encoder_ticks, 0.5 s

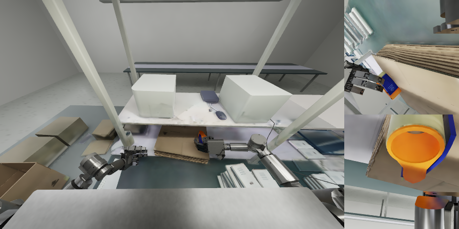R joints -83 80 -97 84 81 -72 29, 485 -288 184, 76 -17 -62, -36 -91 -20, 119, tips -60 -31 151, -99 -164 147, -77 -188 143, -6 -90 64. L joints -89 -63 -62 118 -1 -72 54, 397 198 198, 24 -97 6, 21 -1 -98, 128, tips -62 47 147, -94 191 126, -73 218 120, -11 105 32. Torso joints 45. Base. Camera 56 1 860, 76 -1 -65, -1 -100 0
1105,2964,944,3001,2971,1230,2379,119,-60,-31,151,-99,-164,147,-77,-188,143,-6,-90,64,1036,1327,1343,3391,2033,1232,2661,128,-62,47,147,-94,191,126,-73,218,120,-11,105,32,45,0,0,2048

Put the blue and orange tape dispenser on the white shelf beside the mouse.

1155,2972,944,2895,2985,1231,2321,118,-60,-30,151,-99,-164,147,-76,-187,143,-6,-90,64,1036,1327,1343,3391,2033,1232,2661,128,-62,47,147,-94,191,126,-73,218,120,-11,105,32,45,0,0,2048
